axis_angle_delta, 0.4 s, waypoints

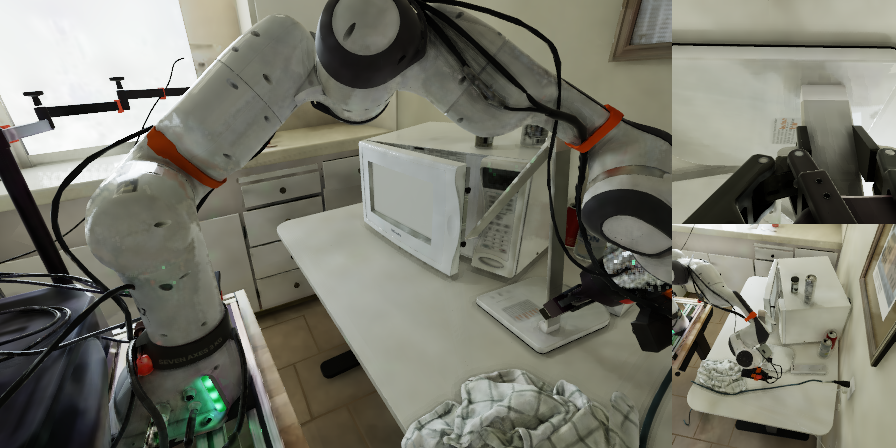R 621 -184 66, 4 54 -84, -100 7 0, 35. Camera 57 -472 518, 36 83 -42, 90 -43 -9

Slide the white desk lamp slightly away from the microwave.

position: -0.3 -0.2 -0.1; rotation: 0.08 -0.08 0.99 5.3; gripper: 0.0
